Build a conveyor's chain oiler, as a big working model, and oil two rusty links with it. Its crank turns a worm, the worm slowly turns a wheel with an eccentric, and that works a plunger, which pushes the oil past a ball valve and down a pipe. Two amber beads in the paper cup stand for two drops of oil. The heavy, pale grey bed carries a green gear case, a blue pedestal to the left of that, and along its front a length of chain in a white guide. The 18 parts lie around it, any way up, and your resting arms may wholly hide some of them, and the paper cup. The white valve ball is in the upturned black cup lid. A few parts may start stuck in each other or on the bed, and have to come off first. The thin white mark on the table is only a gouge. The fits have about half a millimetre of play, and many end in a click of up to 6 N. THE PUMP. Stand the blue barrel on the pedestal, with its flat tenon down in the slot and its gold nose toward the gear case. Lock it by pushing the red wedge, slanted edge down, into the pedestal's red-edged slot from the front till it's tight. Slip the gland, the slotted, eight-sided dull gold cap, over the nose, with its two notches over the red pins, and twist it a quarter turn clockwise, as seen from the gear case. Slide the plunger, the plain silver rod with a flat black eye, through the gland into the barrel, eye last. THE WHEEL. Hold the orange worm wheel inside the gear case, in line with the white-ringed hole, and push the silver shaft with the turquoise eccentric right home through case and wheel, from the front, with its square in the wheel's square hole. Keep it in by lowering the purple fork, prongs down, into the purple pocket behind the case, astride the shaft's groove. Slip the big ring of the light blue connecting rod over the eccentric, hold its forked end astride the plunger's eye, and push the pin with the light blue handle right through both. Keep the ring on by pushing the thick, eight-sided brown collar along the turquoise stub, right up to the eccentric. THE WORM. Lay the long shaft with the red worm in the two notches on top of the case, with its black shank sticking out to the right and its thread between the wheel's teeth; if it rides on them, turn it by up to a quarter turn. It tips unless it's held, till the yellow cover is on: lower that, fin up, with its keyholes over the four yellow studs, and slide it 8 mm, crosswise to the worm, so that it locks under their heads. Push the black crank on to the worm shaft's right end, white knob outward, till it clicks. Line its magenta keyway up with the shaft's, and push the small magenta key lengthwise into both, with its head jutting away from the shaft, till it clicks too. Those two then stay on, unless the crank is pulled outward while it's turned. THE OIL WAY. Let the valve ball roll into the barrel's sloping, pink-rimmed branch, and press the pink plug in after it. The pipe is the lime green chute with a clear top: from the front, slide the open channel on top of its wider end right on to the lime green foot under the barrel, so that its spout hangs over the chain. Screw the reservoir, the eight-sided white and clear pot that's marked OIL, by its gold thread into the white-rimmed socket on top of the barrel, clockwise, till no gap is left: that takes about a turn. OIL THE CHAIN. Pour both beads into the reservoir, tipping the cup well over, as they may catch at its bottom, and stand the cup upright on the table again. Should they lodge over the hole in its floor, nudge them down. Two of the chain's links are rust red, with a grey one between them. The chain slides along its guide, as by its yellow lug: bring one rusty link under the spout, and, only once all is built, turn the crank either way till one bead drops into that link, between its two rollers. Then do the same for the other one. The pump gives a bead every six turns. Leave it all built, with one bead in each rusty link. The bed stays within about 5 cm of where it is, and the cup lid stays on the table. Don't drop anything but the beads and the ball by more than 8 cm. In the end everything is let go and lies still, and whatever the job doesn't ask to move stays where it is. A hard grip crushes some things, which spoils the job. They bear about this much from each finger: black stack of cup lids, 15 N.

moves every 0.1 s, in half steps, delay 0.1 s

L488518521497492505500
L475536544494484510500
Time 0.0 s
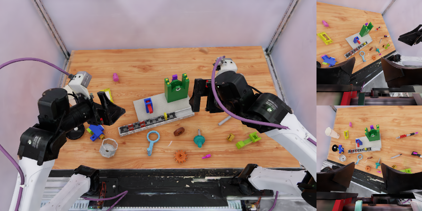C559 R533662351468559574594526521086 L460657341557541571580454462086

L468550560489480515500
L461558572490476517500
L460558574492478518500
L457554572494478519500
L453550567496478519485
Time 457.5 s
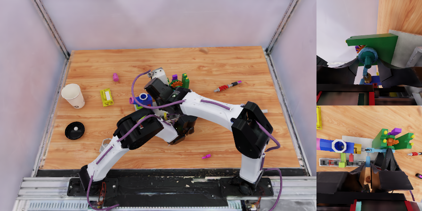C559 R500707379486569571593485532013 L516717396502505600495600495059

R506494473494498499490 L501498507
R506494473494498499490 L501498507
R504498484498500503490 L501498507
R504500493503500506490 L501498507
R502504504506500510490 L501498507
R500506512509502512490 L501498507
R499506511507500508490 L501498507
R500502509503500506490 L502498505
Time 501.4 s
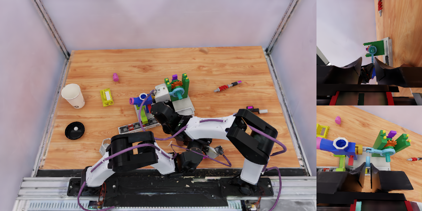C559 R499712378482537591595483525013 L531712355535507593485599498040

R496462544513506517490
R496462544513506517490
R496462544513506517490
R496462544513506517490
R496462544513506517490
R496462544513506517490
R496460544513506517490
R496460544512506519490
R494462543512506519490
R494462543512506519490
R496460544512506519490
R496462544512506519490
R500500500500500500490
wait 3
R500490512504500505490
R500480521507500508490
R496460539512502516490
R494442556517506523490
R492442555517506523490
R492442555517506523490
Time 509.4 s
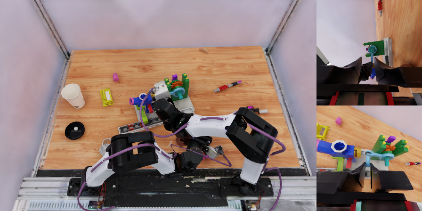C559 R499711382480535591594479528013 L531711355535507593486599498040

R496488502
R498490499
R498490499
R498490499
R498490499
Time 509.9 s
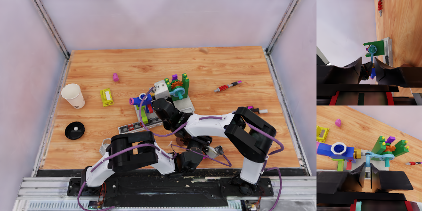C559 R499711382481535592594480527013 L531711355535507593486599498040

R498490499
R498490499
R498490499
R498492499
R498492499
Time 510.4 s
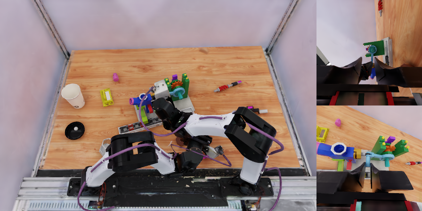C559 R499710382481535592594480527013 L531711355535507593486599498040

R498492499
R498492499
R498492499
R498492499
R498492499
R498492499
R501492507502502504490
R501490514
R500490521503502506490
R499488527505504507490
R500492521503502506490
R500494516502502504490
R500498512
R500502504502500501490
R501504503
R501504503
R501504503
R501504503
R501504503
R501504503
R501504503
R501504503
R501504503
R501504503
R501504503
R501504503
R501504503
R501504503
R501504503
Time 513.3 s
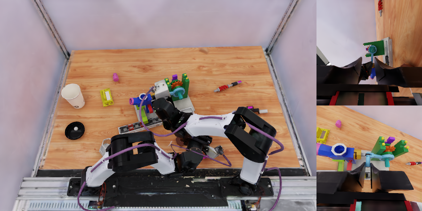C559 R499710383481534592594481527013 L531711355535507593486599498040

R502504501498500499516
R502504501498500496516
R502504501498500496515
R497526485488492489500
R490540474484486484500
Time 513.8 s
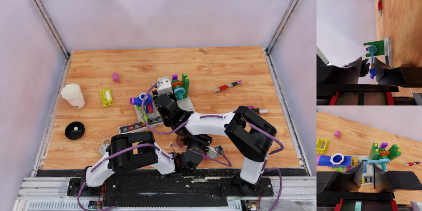C559 R501705387485526595597486519028 L531711355535507593486599498040

R491544472482486483500
R491542472482486483500
R495528468484488484500
R502510464486492485500
R511488465488496489500
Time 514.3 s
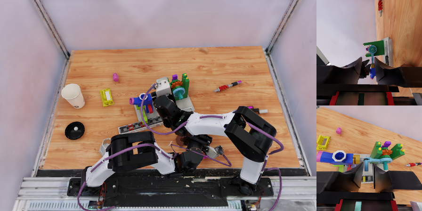C559 R499707385481530593596484524028 L531711355535507593486599498040

R517466466493500492500
R520456468494500494500
R520458468494502494500
R521482475492504491500
R521502484492506491500
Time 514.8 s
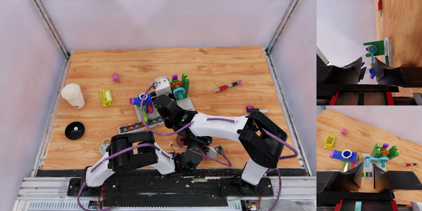C559 R499698380478531593595484528028 L531711355535507593486599498040

R522518489492506491500
R523524492492506491500
R521520491493506492500
R520520493493506492500
R519516495495506493500
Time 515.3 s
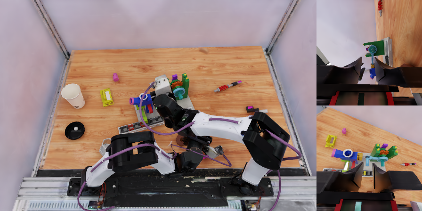C559 R499698379478533592594483528028 L531711355535507593486599498040

R515512494496506495500
R511506497
R505502498
hold
hold
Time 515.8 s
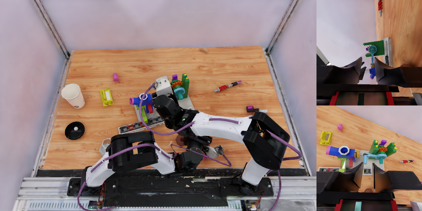C559 R502700378482536592595481526028 L531711355535507593486599498040

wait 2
R522492517
R546484533497502501500
R569480548495502502500
R561490542494502499500
R561500534491498495500 L509500512494504494500
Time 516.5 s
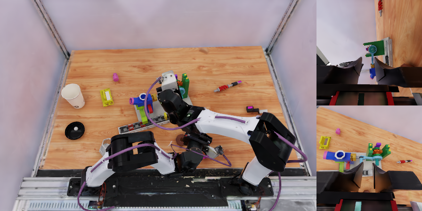C559 R508695383485534593596484522028 L531711355535507593486599498040

R559508529488494493500 L518500521486510488500
R571508533486494492500 L526500531480514482500
R588500536487496495540 L530500533473516478500
R588498531489496496540 L534502529472518477500
R581500523488492498540 L540504523469520478500
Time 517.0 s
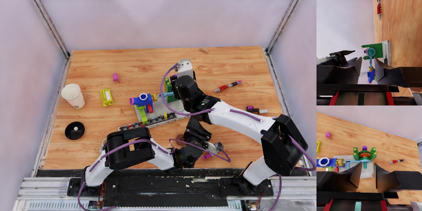C559 R522690390488537592597487518052 L532712359540512591491599491040

R581504516488492498520 L539508517466520479540
R583508512486492497515 L534510517463518479540
R583510508486492497506 L531510515463516479532
R584512502486490497500 L528508511463514479500
R584512497488490498500 L526510508461512480500
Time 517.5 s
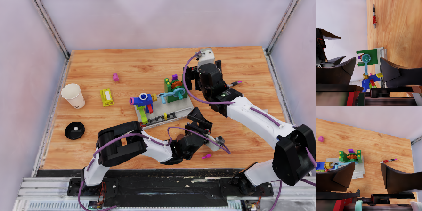C559 R539685395490539592598490515085 L536713363550523583500596473081

R582510493488490498500 L522510506461510480500
R580512488489490499500 L519508504461508480500
R579514482489490499500 L517508503461508480500
R578514480488490500500 L513508501460506482500
R576514472488490500500 L513506498460506482500
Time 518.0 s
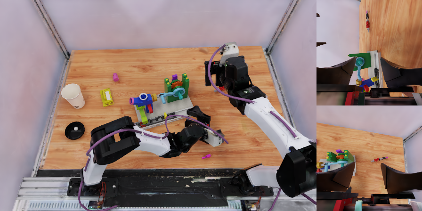C559 R558679394493539592599493511085 L538716364557535574506588454082

R573512468490490501500 L510504494459504484500
R570512466492490502500 L508504493459504484500
R567512459492490502500 L506504490459502484500
R564514456492490502500 L504504489459500484500
R560514451492488502500 L502504488458500485500
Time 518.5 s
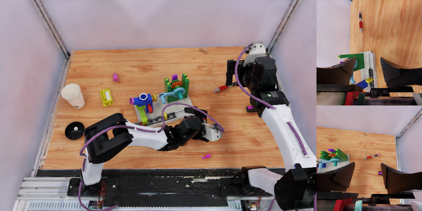C559 R576674389495538592600496507085 L537718364561546564511575435082

R556514446494488503500 L502500485458500485500
R551512442495488504500 L502498485458498485500
R546514439494488506500 L500498484458498485500
R539512435497488505500 L499498481458496485500
R532512431499488506500 L496500479457496487500
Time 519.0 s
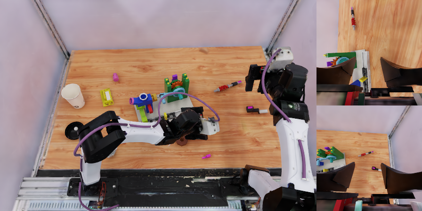C559 R591668378498535594600499502085 L535720361564556554516558420082

R527512428499488506500 L495498476457496487500
R517510425502488505500 L495496476457494487500
R511508424502488504500 L496494475457494487500
R502510423504488505500 L494494474459494488500
R492512424507488504500 L494496474458494490500
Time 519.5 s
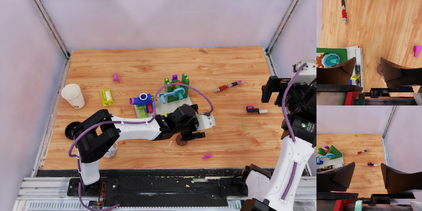C559 R600663362503528596600499497085 L532722358565563542522537410082

R483514433506488506500 L494496474462494490500
R474518444504486505500 L496496475464494491500
R473518457503486506500 L498496478470494492500
R478524474501484507500 L501494482476496493500
R484528488497484510500 L500500484478496494500
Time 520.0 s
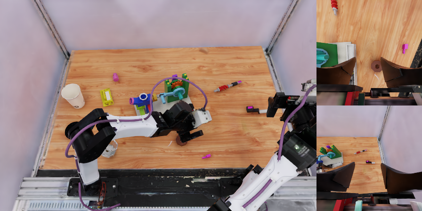C559 R599658348509519598600496492085 L530724354566568532527519405082

R486528501497484510500 L497504485478496494500
R489528507495484509500 L496508486480496495500
R493526508496486507500 L493512487480496495500
R496526507496488507500 L493516484480496498500
R498524508496490507500 L489522482480496498500
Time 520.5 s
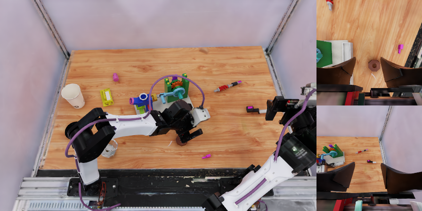C559 R598659346505519598600497495085 L529724353567569527529509405082

R501522507496492507500 L488526480479496500500
R502516505497494505500 L488526481483498502500
R501508503 L492520486486498501500
L493518489490500501500
L492518491492500502500
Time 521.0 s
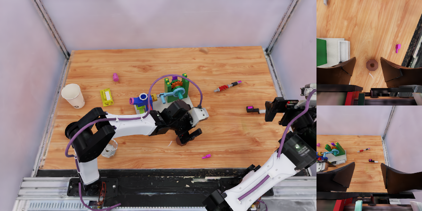C559 R598662347501521598600500499085 L529725351568569524531503405082

L492518491492500502500
L492516493492500502500
L492514493494500503500
L494512494
L496512495
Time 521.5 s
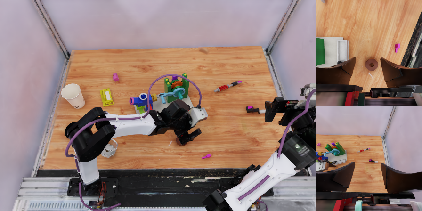C559 R597662347500520598600500500085 L528726351568569523531501405082

L496512495
L498510496
L497508498
L498508499
L498506499
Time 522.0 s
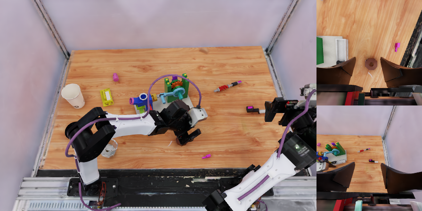C559 R597662347500520598600500500085 L528726351568570522531500405082

L500506500
L500506500
L500504500
hold
hold
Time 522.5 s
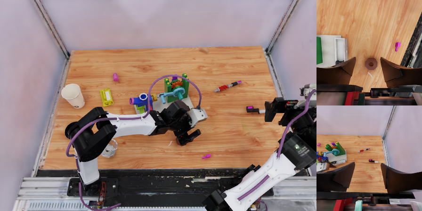C559 R597662347500520598600500500085 L528727350567571522531500405082

hold
L488506489501500498488
L474514476501500498488
L476512477501500498491
L481492485504500493500
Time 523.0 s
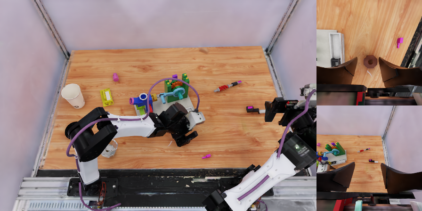C559 R597662347500520598600500500085 L523733348564575520531499405071

L497466494509500484500
L497464494511500485500
L502464497511500485500
L514472503510500487500
L521478507508500486500
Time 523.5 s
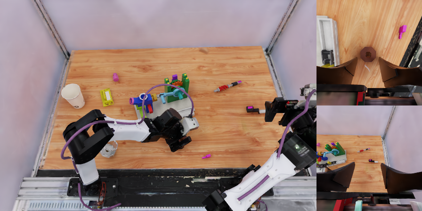C559 R597662347501520598600500499085 L518735344563575519531498405070

L525482509507500488500
L523488508506500490500
L522496506505500491500
L520504505504500493500
L519504504504500493500
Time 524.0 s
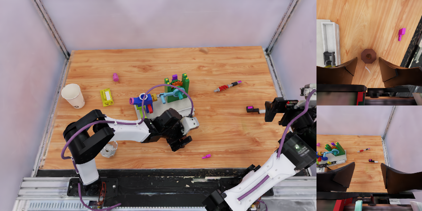C559 R597662347501520598600500499085 L520735345565573521531499405070

L517498503504500493500
L515492502504500493500
L515490502504500493500
L513492501504500493500
L512492500
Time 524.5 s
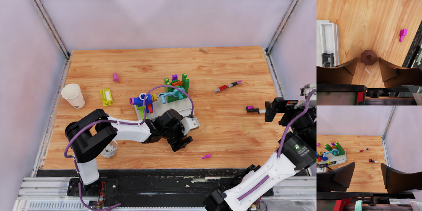C559 R597662347501520598600500499085 L521736346566572521531499405070

L507496499
L503496502
L501498503
hold
hold
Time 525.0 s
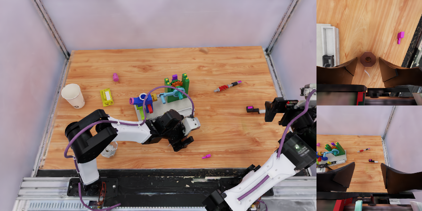C559 R597662347501520598600500499085 L522735345568570522531499405070

hold
L497504501
L497506501
L499508502
L501508503
L501506503
L499506502
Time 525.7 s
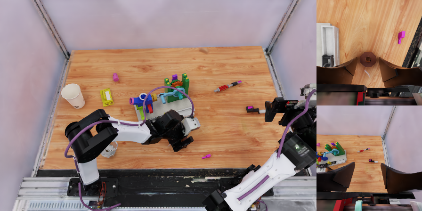C559 R597662347501520598600500499085 L522736345568570522531500405070

L499504502501500503460
L499504502501500503460
L499504502501500503460
L500502500499500502460
L500502500499500502460
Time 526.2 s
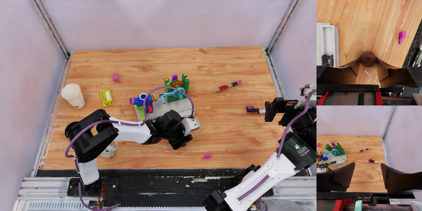C559 R597662347501520598600500499085 L522736346568570522531500405051

L500502500499500502460
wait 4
R510506510490504513500 L500478500
R522510522478508527500 L500452500
R531514531470512536500 L501426510511504504490
R533522535466514540500 L505400524524508507490
